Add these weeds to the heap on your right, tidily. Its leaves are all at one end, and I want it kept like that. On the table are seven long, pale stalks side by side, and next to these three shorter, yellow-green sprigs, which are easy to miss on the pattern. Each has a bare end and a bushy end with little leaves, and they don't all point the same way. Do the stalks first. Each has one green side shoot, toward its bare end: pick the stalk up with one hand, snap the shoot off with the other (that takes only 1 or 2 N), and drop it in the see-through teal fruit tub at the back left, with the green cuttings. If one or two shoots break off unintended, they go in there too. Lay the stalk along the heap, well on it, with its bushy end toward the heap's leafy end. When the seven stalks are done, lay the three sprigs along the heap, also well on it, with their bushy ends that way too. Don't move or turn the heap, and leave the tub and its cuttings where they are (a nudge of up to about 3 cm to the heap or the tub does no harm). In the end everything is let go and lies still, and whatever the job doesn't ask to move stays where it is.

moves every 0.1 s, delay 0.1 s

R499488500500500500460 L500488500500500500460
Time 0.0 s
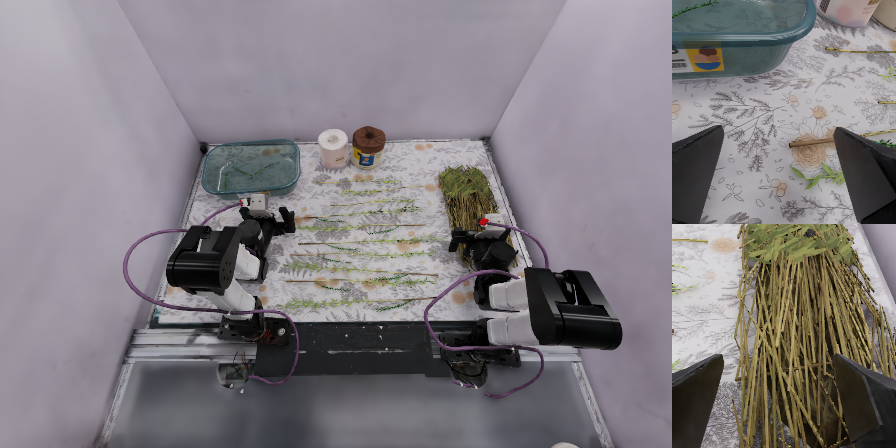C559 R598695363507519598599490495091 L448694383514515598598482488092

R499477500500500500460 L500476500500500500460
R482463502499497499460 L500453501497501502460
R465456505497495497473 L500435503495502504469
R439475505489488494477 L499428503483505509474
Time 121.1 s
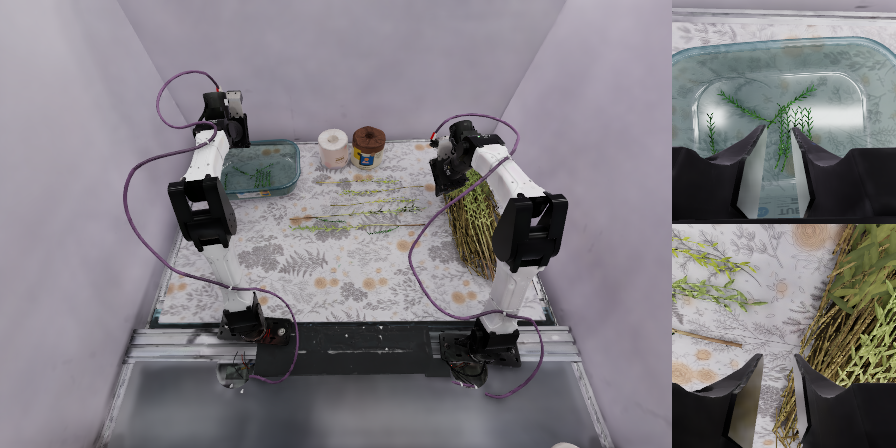C559 R575686392487592536594500534026 L419665431498563578600501502022

R413490474504456501500 L517479411503515499500
R412489472504454502500 L518492415503516499500
R412488472504454502500 L518497428505515499500
R412488473504454502500 L516497439506513499500
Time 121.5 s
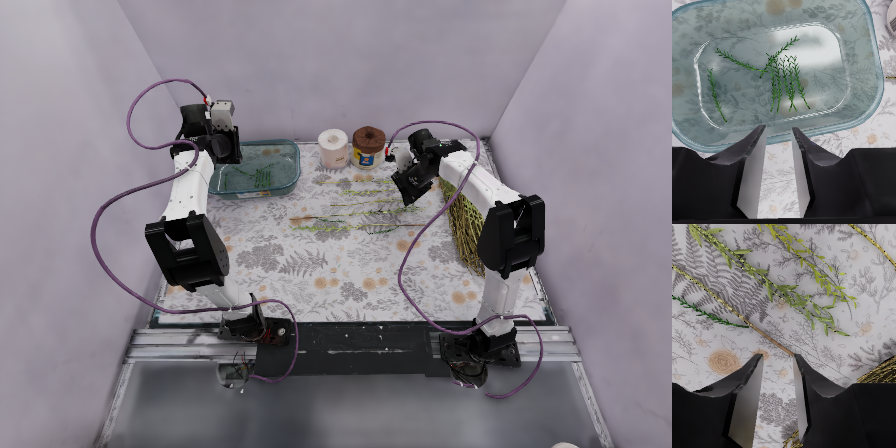C559 R548686384472592528571500570026 L422656405507562578600500491022

R411490476503455502500 L515496450506511499500
R412497474501456501500 L513495458505510499500
R416506472499460500500 L512497467504508499500
R420511471499464499500 L510501472502506499500
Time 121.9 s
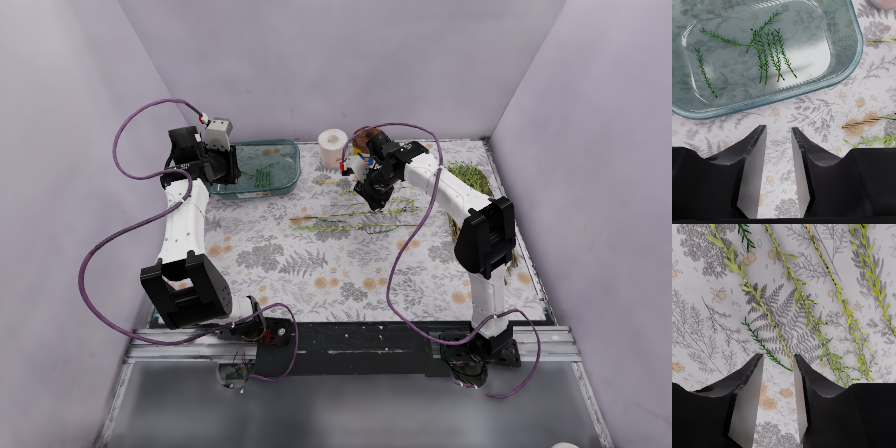C559 R520683379460590518535497594026 L424654390513558581599501483022

R434522477499471499500 L509505481500505499500
R447532484499476499500 L508506487499504499500
R467539492498484499500 L506506492499503498500
R479539499498490500500 L506506493
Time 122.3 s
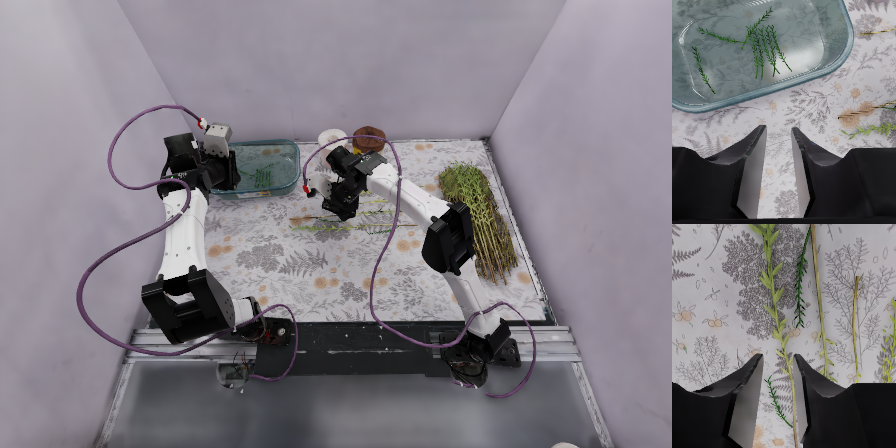C559 R498691373458590506506496600026 L425654385515556581598502480022

R487529502499494502500 L505506493
R487520505501496503500 L505506494
R489511503501497504500 L504505494
R491508501500498503500 L503501496
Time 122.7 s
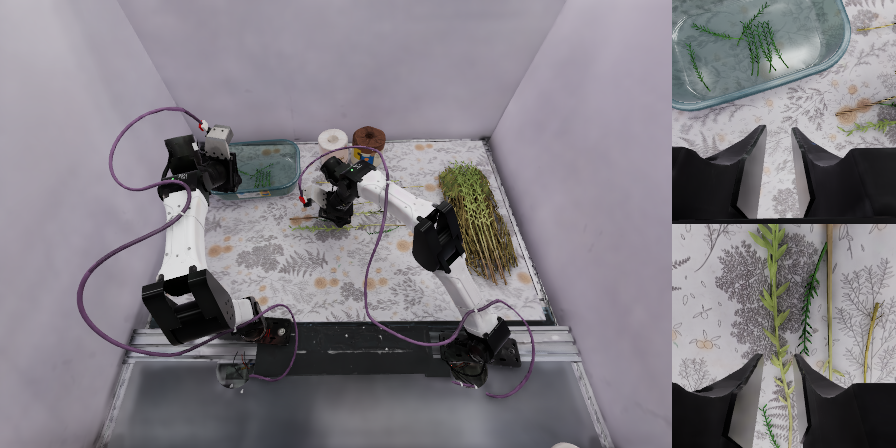C559 R496700374459591503502497600026 L426655384517557580598500479022

R493506498499498502500 L502499498
R494505497
R495505497
R495504497
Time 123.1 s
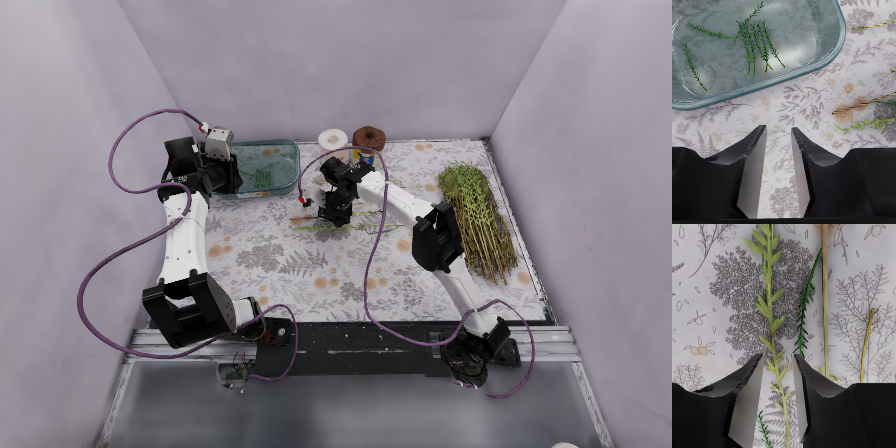C559 R495701375458591504502497600026 L427655384518557580598500478022

R495503497
R496501498
R497499499
R497498499
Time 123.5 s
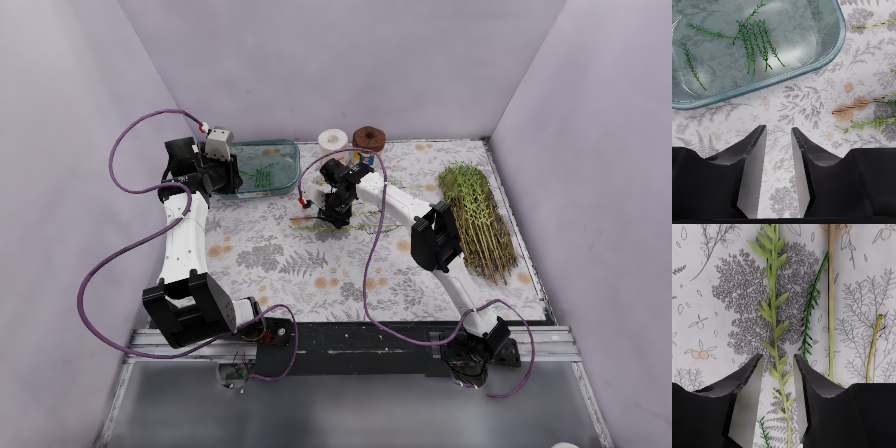C559 R495702374458591502501499600026 L427655383518557580598500478022

R498498500
R498498500
R499498500
R500498501
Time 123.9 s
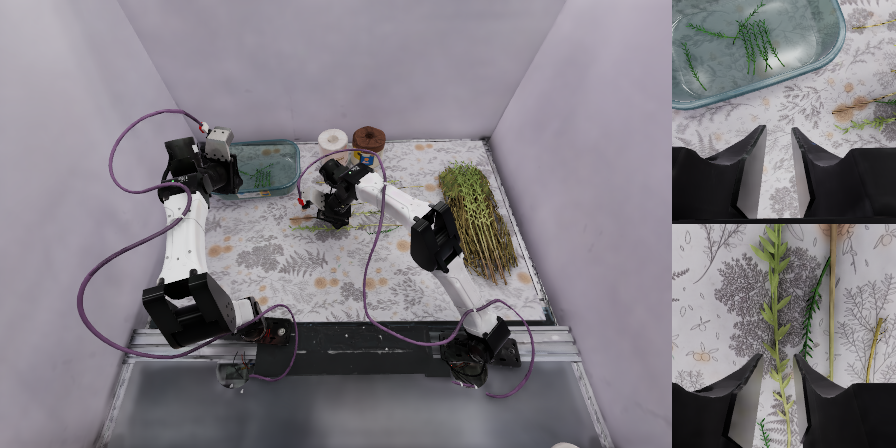C559 R494702374457590502500498600026 L427655383518557580598500478022

R500498501
R500498501
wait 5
R502508498499499499500
R502515497498499498500
R502519497497499497500
R502524497497499497500
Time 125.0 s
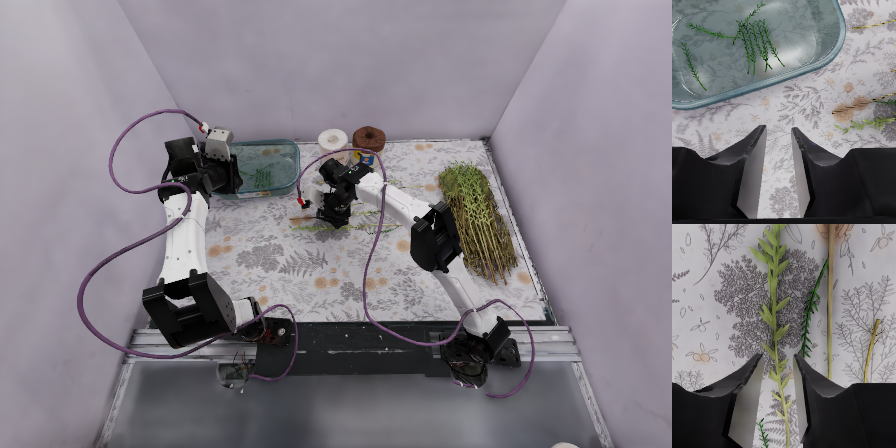C559 R494702374457590502500498600026 L427655383518557580598500478022

R502522497497499497500
R501516498
R500511498
R500511498499500499500
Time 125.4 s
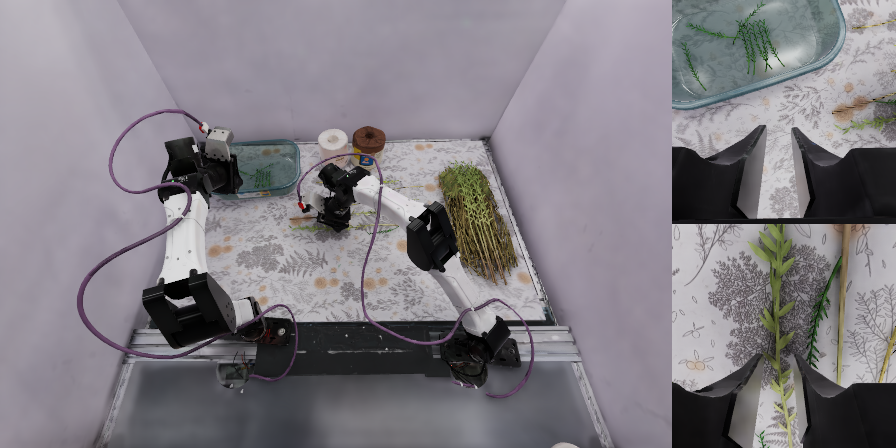C559 R494707373459591499500501600026 L427655383518557580598500478022

R501511498
R502511497
R502510497
R502509497
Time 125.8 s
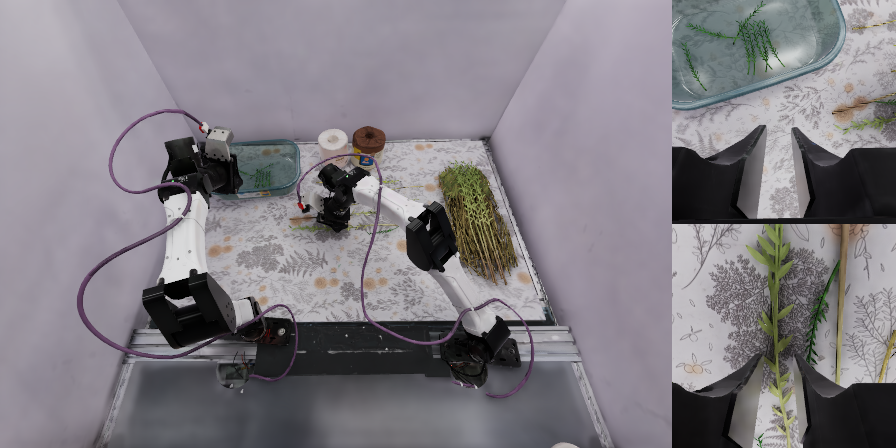C559 R494708374459591499499500600026 L427655384518557580598500478022

R502508497
R502507498
R501504498
R501504498
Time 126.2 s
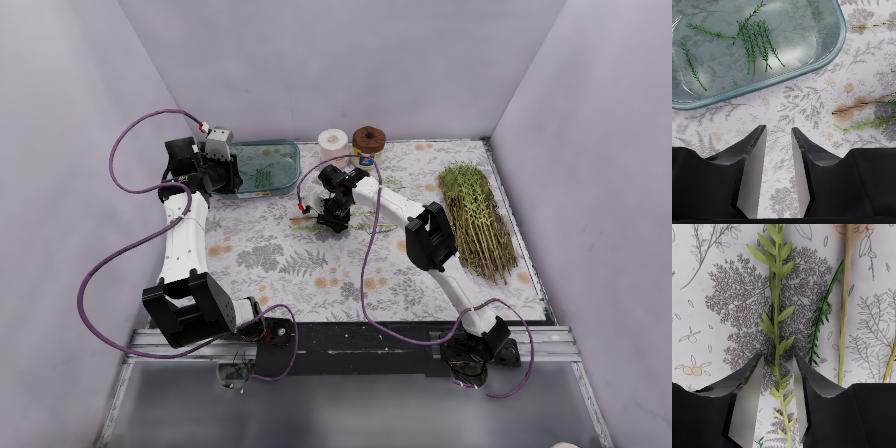C559 R494709373459591499499501600026 L427655384518557580598500478022

R501504498
R501504499
R501504498499500499474
R501504498499500499474
R502504498498500499483
R502504498498500499494
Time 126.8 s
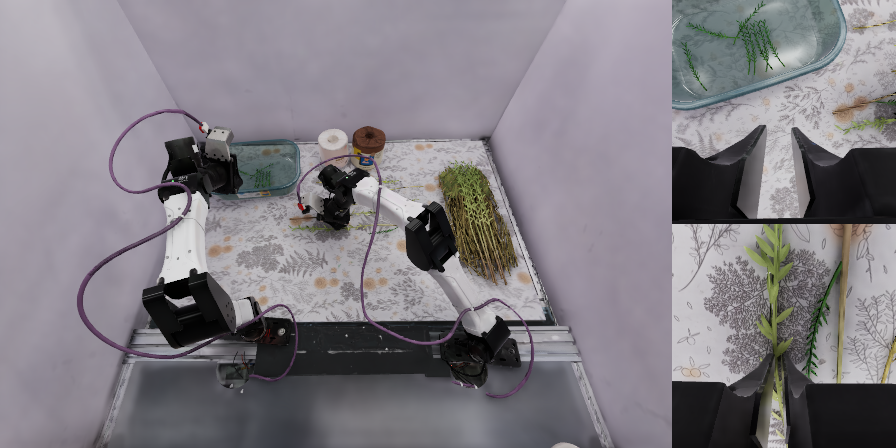C559 R494709374459591499499500600007 L427655384518557580598500478022

R502504498498500499494
R502504498498500499494
R505493495
R508481492
R514460486 L509501494
R519439481 L519501489
R526417476499509499494 L536502478
R525397478502519502494 L550497469
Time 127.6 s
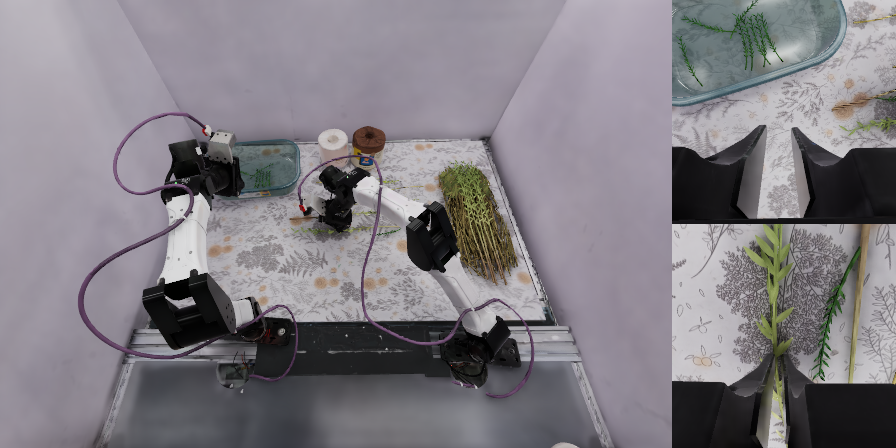C559 R497707370462593495500505600007 L429658382518559579598500478022

R522396488505533503494 L561494461503498500500
R523406494506544503494 L564495458503496500500
R524430507504551501494 L565500456501494499500
R525447517503555500494 L562505455499492499500
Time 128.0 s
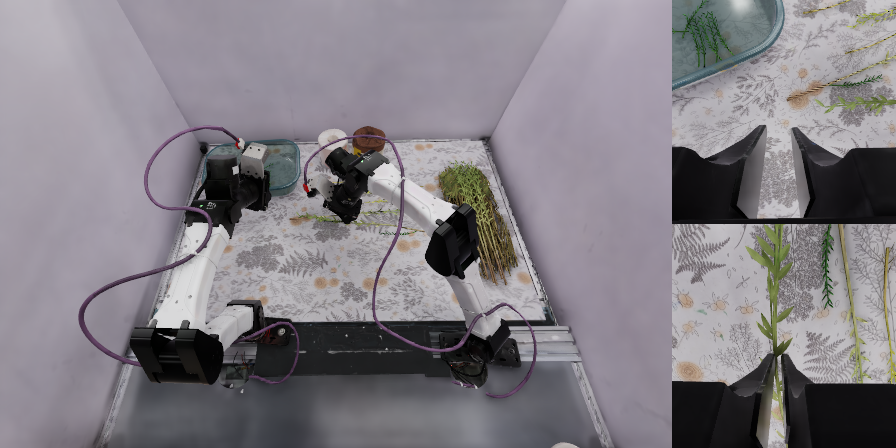C559 R502684366462592507525504597007 L451657370523556580595502470022

R528461526504557500494 L557508455498490499500
R532468532505558501494 L554509456498488499500
R540479528505559500494 L551508458499486499500
R546480524506559500494 L550507461500484500500
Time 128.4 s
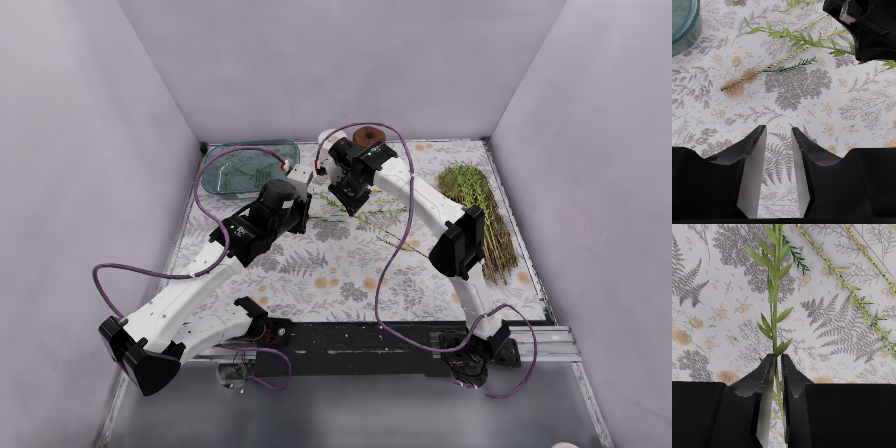C559 R507678369472593522567503574007 L477659354529557577593501464022

R549481515507559500494 L551506465501484500500
R548472510510559502494 L555499469503484498500
R546464508514557503494 L555498478504485496500
R547463508515556504494 L555497485505486495500
